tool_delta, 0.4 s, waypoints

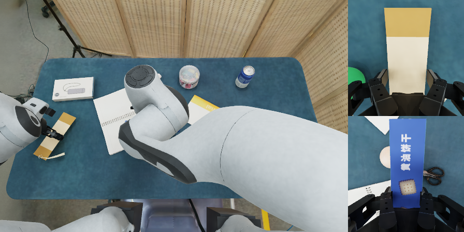R -75 683 237, 0 100 0, 15 0 -99, 38. L -518 789 224, 0 100 -1, 91 0 -41, 66. Camera 839, 1 93 37, 100 -1 0

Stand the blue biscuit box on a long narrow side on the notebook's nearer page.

R386467513500500474462 L500500500500500500486
